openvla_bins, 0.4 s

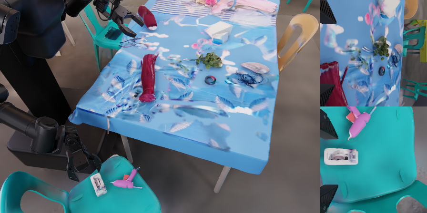R -328 315 1025, 12 78 62, -88 38 -30, 88. L -97 -400 1207, 79 56 26, -30 72 -62, 108. Camera 817, -2 -64 -76

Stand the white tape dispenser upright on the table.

131 127 139 128 128 128 208 128 128 128 128 128 128 255
